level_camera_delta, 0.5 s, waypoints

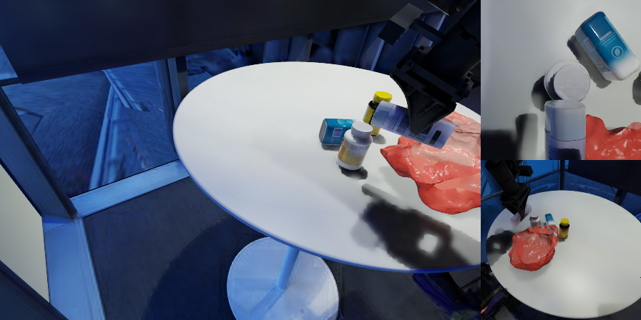R 316 225 382, -18 94 30, 63 -12 77, 27. Camera 371, 2 64 77, 100 -4 0

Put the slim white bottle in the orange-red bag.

R609495525492528509473
